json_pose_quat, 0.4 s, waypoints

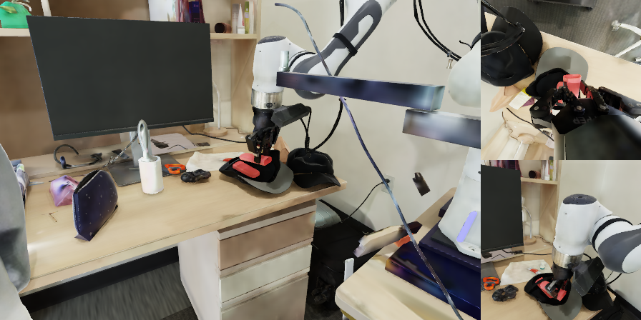R 528 142 119, 13 -7 -99, -11 99 -8, 36. Camera -75 752 446, 70 -61 -37, -65 -76 0
{"arm": {"position": [0.528, 0.142, 0.119], "rotation": [0.062, -0.059, 0.996, -0.037], "gripper": 0.036}}

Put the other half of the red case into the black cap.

{"arm": {"position": [0.533, 0.086, 0.095], "rotation": [0.044, 0.052, 0.994, -0.082], "gripper": 0.000}}
